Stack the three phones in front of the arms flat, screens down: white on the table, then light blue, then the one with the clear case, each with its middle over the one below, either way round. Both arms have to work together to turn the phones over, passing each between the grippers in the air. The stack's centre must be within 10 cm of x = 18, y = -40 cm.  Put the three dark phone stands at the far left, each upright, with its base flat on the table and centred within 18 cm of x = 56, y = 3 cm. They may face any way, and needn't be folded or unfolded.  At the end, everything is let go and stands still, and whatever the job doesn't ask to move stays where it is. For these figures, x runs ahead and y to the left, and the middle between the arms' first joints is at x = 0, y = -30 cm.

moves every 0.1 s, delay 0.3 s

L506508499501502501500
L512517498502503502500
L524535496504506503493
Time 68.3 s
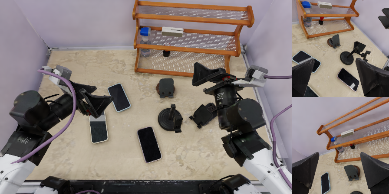C561 R548616342497485599585552510092 L462627326568511572570465439092

L534545495508509505493
L541550497512510506490
L543547500515510506494
L546543503519510505490
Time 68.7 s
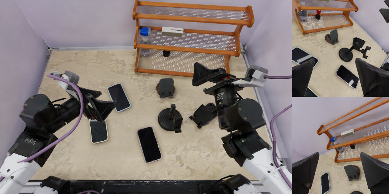C561 R548616342497485599585552510092 L466636324572514568568464436088

L549541505521510503493
L552539508523511502490
L555535510524511501494
L556525516525511499491
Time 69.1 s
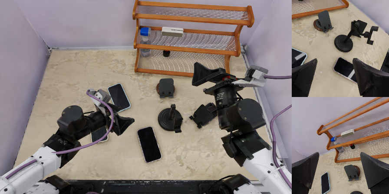C561 R548616342497485599585552510092 L481660320580522556560469426077

L558516519526511497494
L557500527526510495491
L555492529525510495495
L541485524521508495495
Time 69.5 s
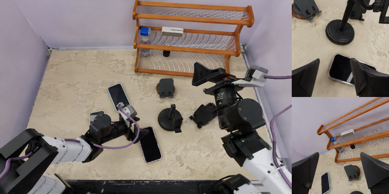C561 R548616342497485599585552510092 L496685318585528545551479417066

L529484517516506496500
L517485509512504497500
L512486504509504497500
L510487502507503497500
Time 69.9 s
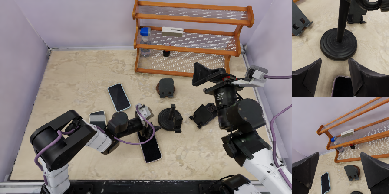C561 R548616342497485599585552510092 L509690325589521541543492410059

L509487502506503497500
L509488502506503497500
L509488502506503497500
L508489502505502497500
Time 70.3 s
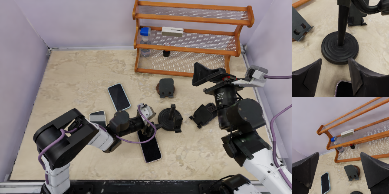C561 R548616342497485599585552510092 L510690326589520541542495410058

L505493501503501498500
L502496500
hold
hold
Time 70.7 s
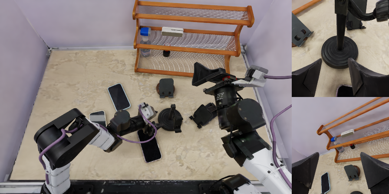C561 R548616342497485599585552510092 L512687327590516540540498409058

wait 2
L505501500
L511500500
L519501502
L522503505
L522508509498498502500
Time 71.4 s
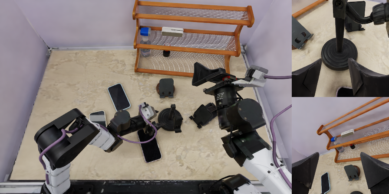C561 R548616342497486599585552510092 L514686327591515539540499408058

L520512512497497503500
L518514513496496504500
L517515513496496504500
L512514510496496504500
